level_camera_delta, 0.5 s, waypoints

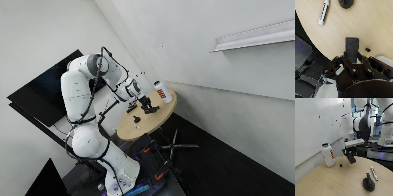R -298 501 969, -3 100 1, 45 0 89, 48. Camera 585, -24 36 90, 84 55 0

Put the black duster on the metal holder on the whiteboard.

R596314394507515483460
